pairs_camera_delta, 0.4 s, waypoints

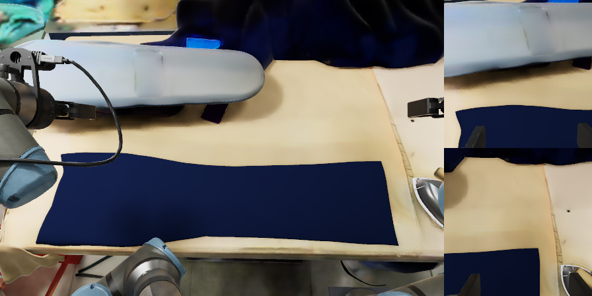R 420 -70 630, 6 1 100, 100 0 -6, 87. L -322 -78 682, 6 -6 100, 100 6 -6, 88. Camera 960, -5 -46 -89

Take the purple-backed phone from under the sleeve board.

L: position x=+95 y=+6 z=+141 rotation rx=+10.7 ry=+5.8 rz=+4.8
